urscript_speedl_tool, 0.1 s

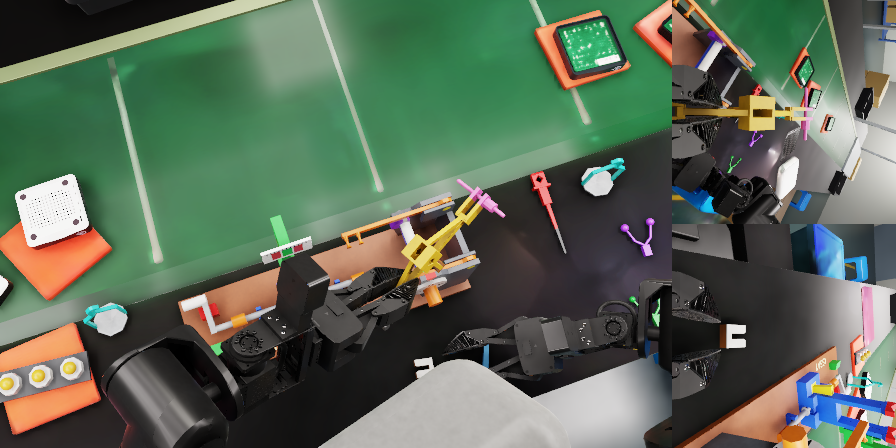R 179 1116 114, -85 51 -12, -15 -1 99, 27. L 92 879 192, 75 43 50, 64 -31 -71, 8. Camera 1142, 0 96 29, 100 0 0

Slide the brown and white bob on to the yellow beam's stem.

speedl(in_tool([0.001, -0.004, 0.026, 0.04, -0.03, 0.06]), a=5) # right
rq_move(133) # right
speedl(in_tool([0.000, 0.000, 0.000, 0.00, 0.00, 0.00]), a=5) # left
rq_move(255) # left
